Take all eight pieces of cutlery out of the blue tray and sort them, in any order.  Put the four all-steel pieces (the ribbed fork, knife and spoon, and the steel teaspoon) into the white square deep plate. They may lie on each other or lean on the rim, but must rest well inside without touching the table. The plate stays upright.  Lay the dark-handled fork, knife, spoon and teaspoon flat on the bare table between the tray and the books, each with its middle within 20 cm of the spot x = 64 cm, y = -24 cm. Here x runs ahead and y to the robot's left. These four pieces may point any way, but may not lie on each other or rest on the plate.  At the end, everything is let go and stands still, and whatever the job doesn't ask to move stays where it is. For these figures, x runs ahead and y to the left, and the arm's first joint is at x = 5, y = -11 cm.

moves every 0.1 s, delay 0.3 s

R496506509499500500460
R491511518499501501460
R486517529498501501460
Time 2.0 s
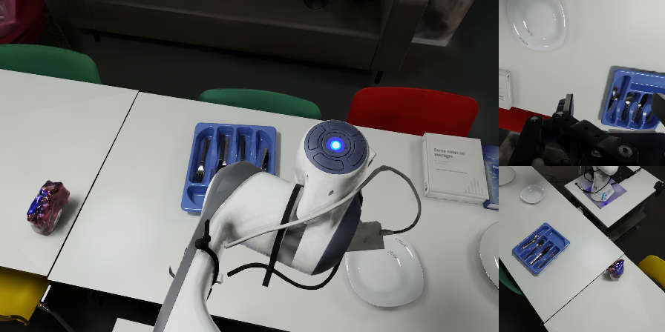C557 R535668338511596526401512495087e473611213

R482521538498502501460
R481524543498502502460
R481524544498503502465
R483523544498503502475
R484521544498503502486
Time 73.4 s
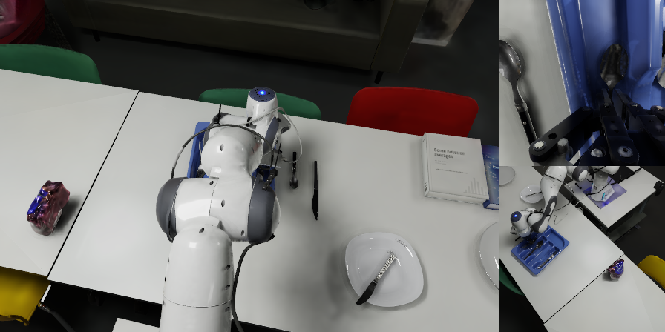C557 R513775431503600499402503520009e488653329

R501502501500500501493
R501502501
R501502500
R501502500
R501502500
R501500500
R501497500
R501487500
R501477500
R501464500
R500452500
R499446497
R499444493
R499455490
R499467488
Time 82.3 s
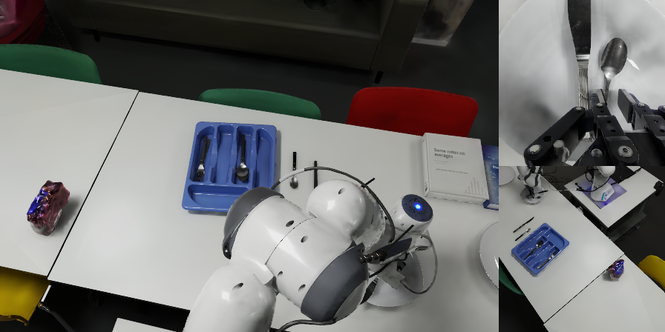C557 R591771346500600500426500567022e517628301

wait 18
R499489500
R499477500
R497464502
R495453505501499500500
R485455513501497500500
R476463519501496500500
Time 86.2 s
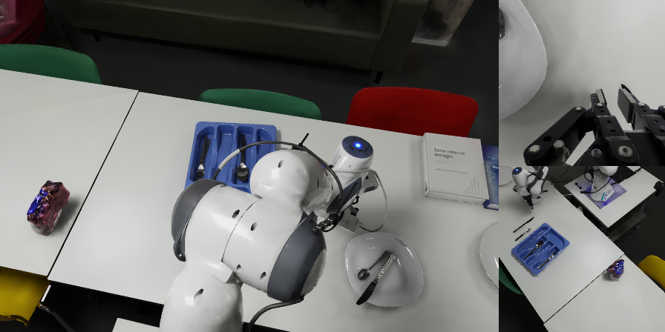C557 R559757376500600499412500547022e500621303

R472502536500493499500
R472504537500493499500
R471505537499494499500
R471505538499494499500
R472505538499494499500
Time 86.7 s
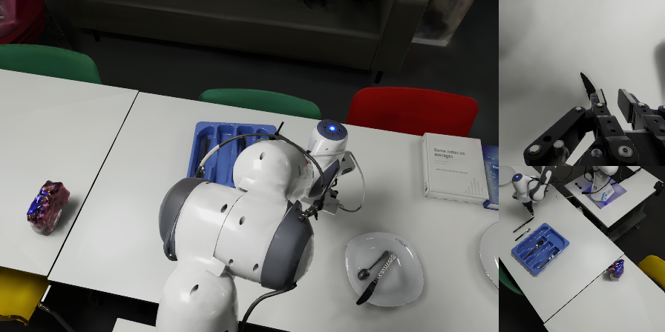C557 R546756388499600500408499539022e496622306

R472505539500494500500
R472505539500494500500
R472504539500494500500
R472504539500494499500
R471504539500494499500
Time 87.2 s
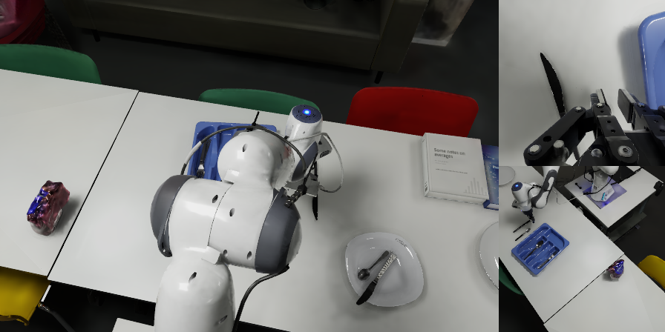C557 R533757400499600500405500530022e493626311

R471505539500494499500
R471505540500494499500
R472505540500494499500
R472505540500494499500
R472506541500494500500
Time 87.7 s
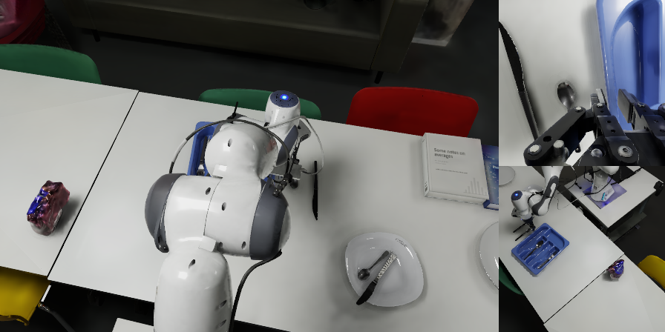C557 R521757412500600500402500521022e489631316

R471506541500494500500
R472506540500494500500
R481505532500496499500
R484505529500497499500
R487504527500497499500
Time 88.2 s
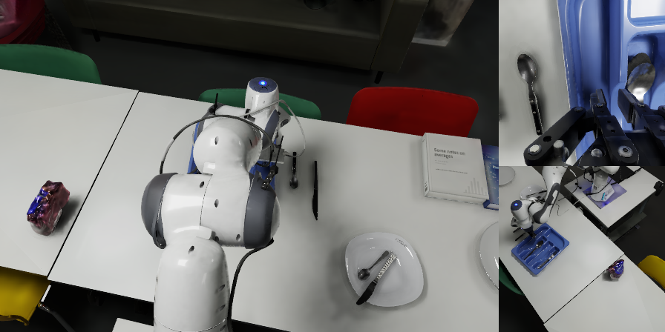C557 R508758424500600499401500511022e486637321

R487503525
R489503523501498500500
R490503520
R492503518
R494503516500499500500
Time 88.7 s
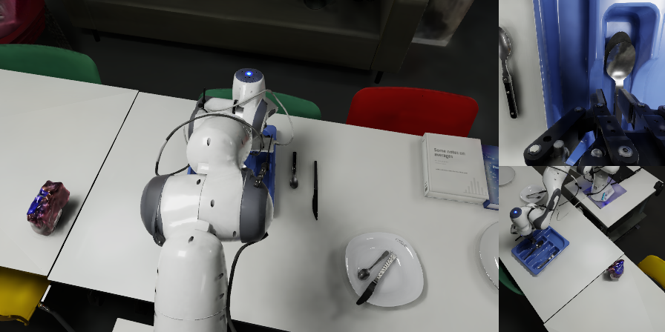C557 R501759432500600499400500506022e484644325

R494502515
R494502515
R494502514501499500500
R495502513
R497502510
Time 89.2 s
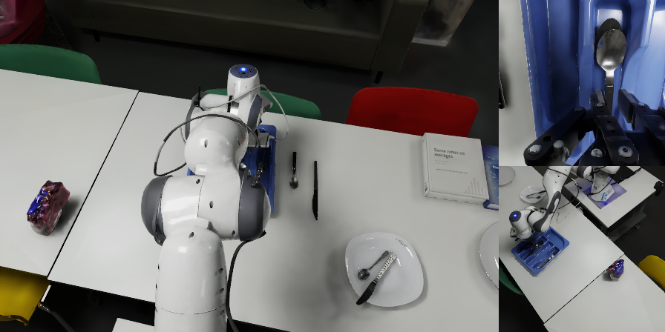C557 R497759436500600499400500503022e483647327

R499502508
R500502507
R501501506
R501501506
R501501505
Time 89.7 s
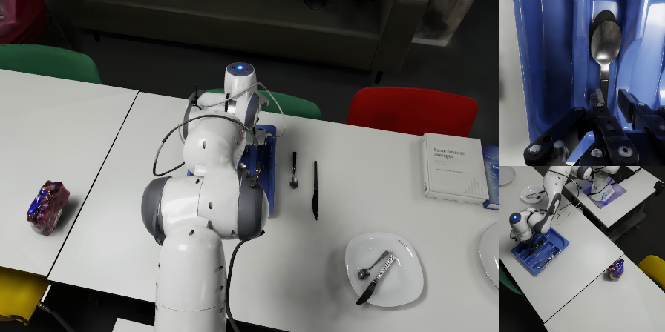C557 R496760438500600499400500502022e482649328

R501501503
R501501502
hold
hold
hold
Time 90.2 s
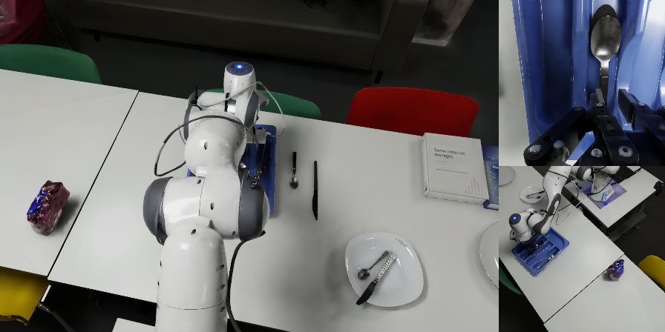C557 R496760440500600500400500502022e483651329

hold
hold
hold
hold
hold
R500508497
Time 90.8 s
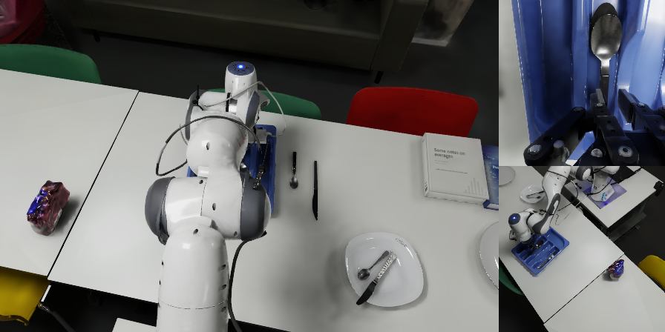C557 R496760440500600500400500503022e483652329

R500517496
R500526494
R500533493
R500531496
R500527498
R500519500
R499514502
R499508502
